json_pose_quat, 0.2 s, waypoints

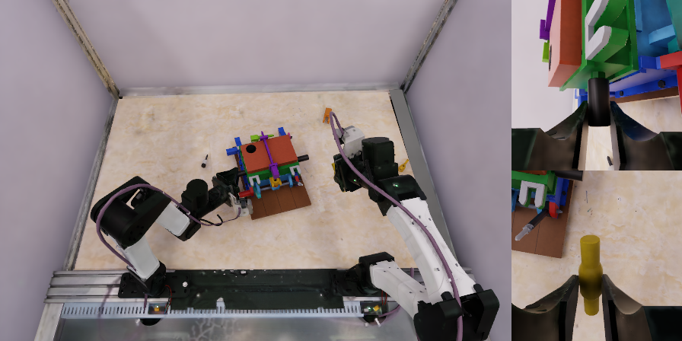R 259 -231 176, 67 30 -68, 41 -91 1, 22. L 322 68 80, 65 -73 -20, -38 -9 -92, 19. Camera -159 -17 945, 49 3 -87, 0 -100 -3
{"right": {"position": [0.259, -0.231, 0.176], "rotation": [0.081, -0.896, -0.193, -0.392], "gripper": 0.022}, "left": {"position": [0.322, 0.068, 0.080], "rotation": [0.118, -0.399, 0.664, -0.622], "gripper": 0.019}}

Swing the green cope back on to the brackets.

{"right": {"position": [0.258, -0.231, 0.175], "rotation": [0.079, -0.896, -0.193, -0.392], "gripper": 0.000}, "left": {"position": [0.322, 0.062, 0.082], "rotation": [0.106, -0.394, 0.664, -0.626]}}
